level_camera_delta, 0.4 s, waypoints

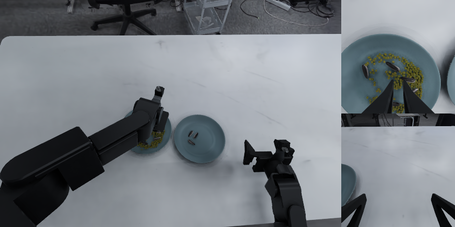R 341 683 249, -4 38 92, 100 0 4, 99. L -21 711 322, 6 98 20, 96 0 -28, 14. Camera 755, 5 89 46, 100 -6 0

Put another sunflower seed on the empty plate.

R500500500 L440497524505489498499
